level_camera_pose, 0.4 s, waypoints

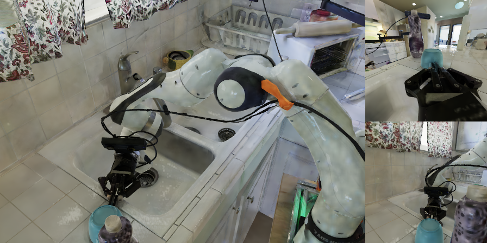R -196 707 509, -8 5 -100, -100 1 8, 9. Camera 733, 0 62 78, 100 0 0
R451677377492505400400501508009

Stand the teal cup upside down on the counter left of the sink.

R451679378495509401400501505000
